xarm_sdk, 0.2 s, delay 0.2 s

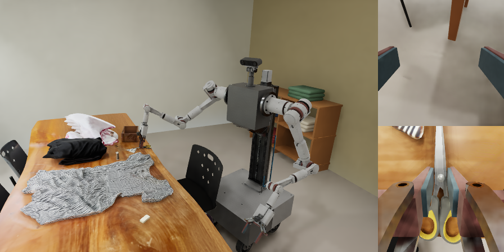R 640 -589 11, 22 -6 -97, -26 -97 1, 15. L 554 477 -165, 76 1 -65, 2 -100 1, 78. Base. Camera 1443 1112 858, -57 -75 -34, -80 61 0
right.set_servo_cartesian([639.5, -589.4, 11.5, 179.7, -13.1, -14.9])
right.set_gripper_position(163)
left.set_servo_cartesian([554.4, 476.9, -165.0, 179.1, -49.7, 1.8])
left.set_gripper_position(850)
base.move(0.0, 0.0, 0.0)

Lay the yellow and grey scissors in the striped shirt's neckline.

right.set_servo_cartesian([636.8, -586.9, 17.3, 179.8, -12.5, -14.9])
right.set_gripper_position(0)
left.set_servo_cartesian([554.5, 476.8, -165.1, 179.1, -49.7, 1.7])
